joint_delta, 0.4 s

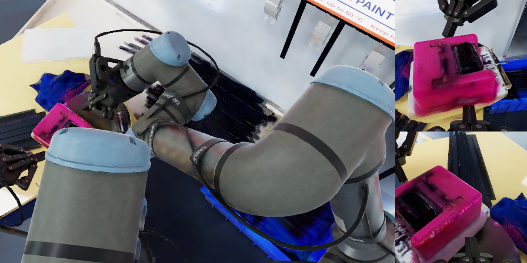R joints -40 -121 -105 -10 126 -41, 430 321 982, -15 74 -65, 98 20 0, 0. L joints -5 -83 -133 -90 57 143, 298 416 984, 51 -55 -66, -73 -68 0, 0. Camera 44 39 1903, 33 1 -94, 2 -100 0

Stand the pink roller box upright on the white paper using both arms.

R507501494507496507501 L490501495508495491499
